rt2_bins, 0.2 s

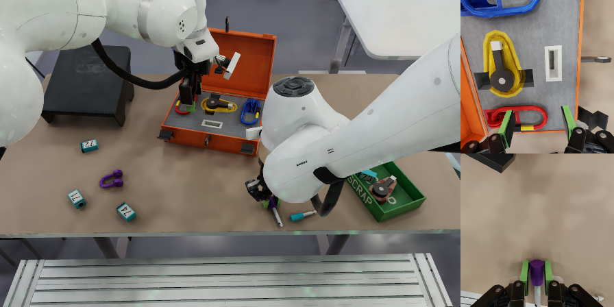R 329 -108 13, 0 1 -100, 25 -97 -1, 17. L 586 81 109, 0 -2 -100, -98 20 0, 60. Camera -135 12 713, 66 -3 -75, -2 -100 2

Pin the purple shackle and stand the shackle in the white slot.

0 128 128 128 128 128 128 254 117 140 130 129 128 132 65
